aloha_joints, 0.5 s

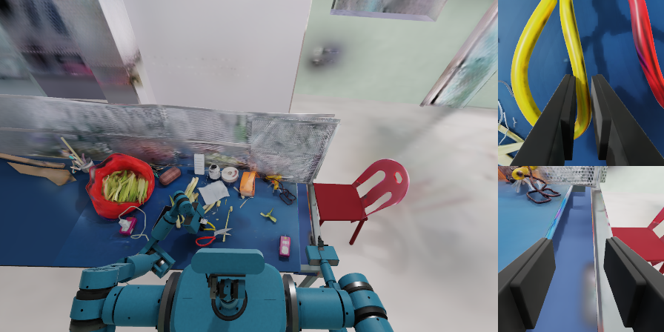R joints 69 -89 76 115 -31 -29 -152, 380 -424 78, 93 -1 -37, 0 -100 2, 34. L joints -115 -93 127 -106 -31 118 47, 434 200 62, -7 -26 -96, -98 18 3, 11. Camera -112 -31 1235, 65 -2 -76, 1 -100 3
[-2.000, -1.621, 2.219, -1.852, -0.541, 2.063, 0.818, 0.15, 1.199, -1.562, 1.324, 2.003, -0.548, -0.506, -2.655, 0.47]

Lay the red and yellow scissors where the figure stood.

[-1.948, -1.521, 2.037, -1.958, -0.628, 2.185, 1.202, 0.06, 1.199, -1.562, 1.324, 2.003, -0.548, -0.506, -2.655, 0.48]
